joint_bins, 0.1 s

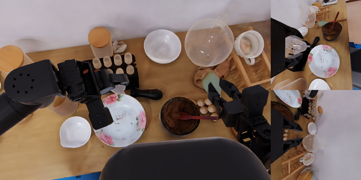R joints 49 -22 -14 -158 -29 46 -8, 318 -248 218, 83 12 -54, 14 -99 1, 29. L joints -47 51 -65 -116 -39 -20 -62, 378 57 170, 20 -40 -89, -13 89 -43, 63. Camera 124 32 916, 30 -4 -95, -14 -99 0

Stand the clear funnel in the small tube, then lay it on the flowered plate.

122 128 137 130 130 129 122 76 131 127 129 129 137 137 122 109
